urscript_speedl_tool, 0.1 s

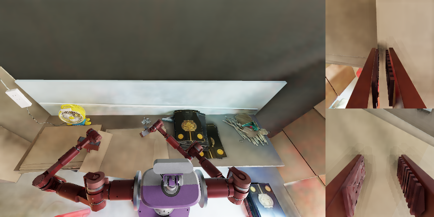R -140 1163 636, -30 87 39, 79 0 61, 31. L -618 1114 414, -37 92 -13, 93 36 -10, 6. Camera 1224, 2 78 63, 100 -3 0

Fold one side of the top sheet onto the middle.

speedl(in_tool([-0.007, 0.004, -0.004, 0.00, -0.02, 0.08]), a=5) # right
rq_move(172) # right
speedl(in_tool([-0.038, -0.066, -0.016, 0.33, -0.08, -0.12]), a=5) # left
rq_move(255) # left
